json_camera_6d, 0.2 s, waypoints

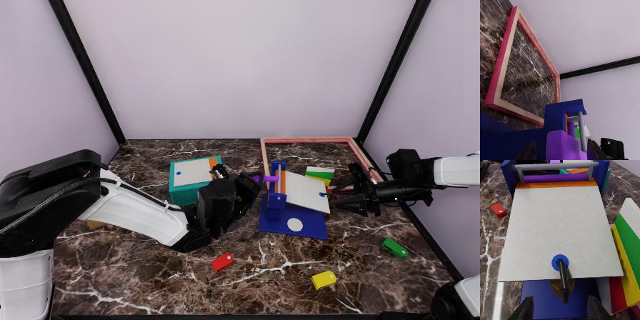R 276 106 583, -89 20 42, 22 -62 75, 45. L 48 57 586, 55 -45 70, 27 -70 -66, 42. Camera 581, -1 -76 -65
{"right": {"position": [0.276, 0.106, 0.583], "rotation": [-0.412, -0.758, -0.506, 0.215, -0.621, 0.754], "gripper": 0.045}, "left": {"position": [0.048, 0.057, 0.586], "rotation": [-0.789, -0.553, 0.266, 0.270, -0.703, -0.658], "gripper": 0.042}}

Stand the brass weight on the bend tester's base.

{"right": {"position": [0.277, 0.104, 0.583], "rotation": [-0.412, -0.753, -0.513, 0.219, -0.629, 0.746], "gripper": 0.045}, "left": {"position": [0.049, 0.059, 0.586], "rotation": [-0.787, -0.553, 0.273, 0.265, -0.703, -0.660], "gripper": 0.042}}
